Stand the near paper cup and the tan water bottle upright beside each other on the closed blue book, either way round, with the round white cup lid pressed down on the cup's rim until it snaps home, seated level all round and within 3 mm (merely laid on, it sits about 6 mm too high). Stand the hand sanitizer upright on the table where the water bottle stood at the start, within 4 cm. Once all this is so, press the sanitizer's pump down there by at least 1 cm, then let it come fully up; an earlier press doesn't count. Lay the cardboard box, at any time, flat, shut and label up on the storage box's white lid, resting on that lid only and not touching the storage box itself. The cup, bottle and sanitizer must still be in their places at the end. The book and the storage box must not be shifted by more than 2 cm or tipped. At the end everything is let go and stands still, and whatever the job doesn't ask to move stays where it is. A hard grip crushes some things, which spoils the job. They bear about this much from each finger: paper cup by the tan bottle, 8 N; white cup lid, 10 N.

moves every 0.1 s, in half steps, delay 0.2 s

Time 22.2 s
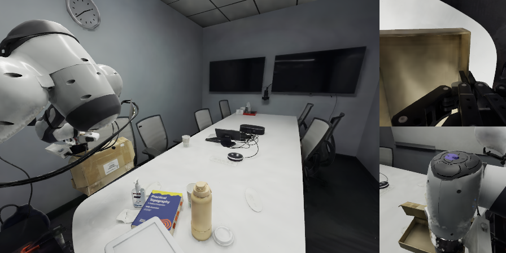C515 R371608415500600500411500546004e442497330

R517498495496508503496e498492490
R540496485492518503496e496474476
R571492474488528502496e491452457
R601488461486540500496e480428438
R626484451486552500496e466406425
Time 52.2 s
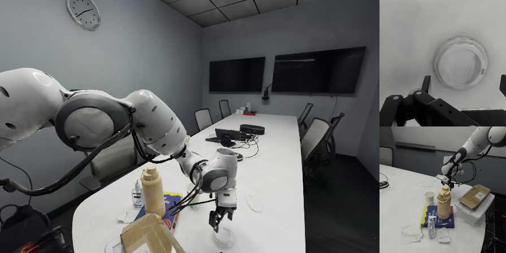C515 R535649379501600500579500562088e448516332

R507532503500508502500
R505528503500508502500
R505526503500508502500
R503524504500508502500
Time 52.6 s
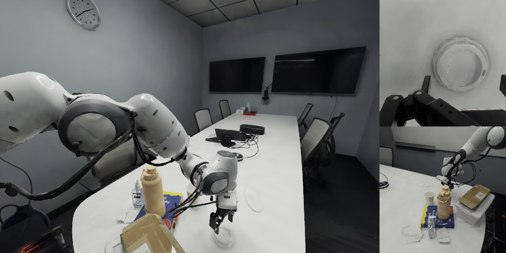C515 R535651379501600500579500561088e449518332

R500524502500508502500
R500522502500506502500
R500516502
R500508502
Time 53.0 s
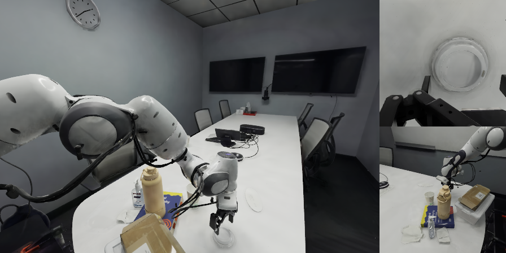C515 R536652379501600500580500560088e449519333

hold
R498496500
R498494498
R496496499
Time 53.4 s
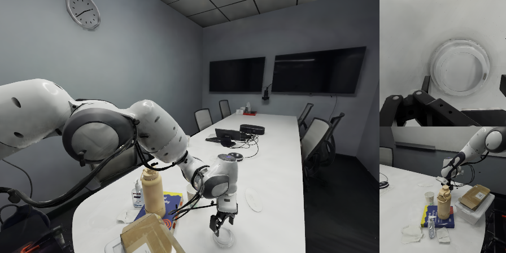C515 R536654380501600500581499559088e449522333

R496496499
R496498499
R496498499
R496498501
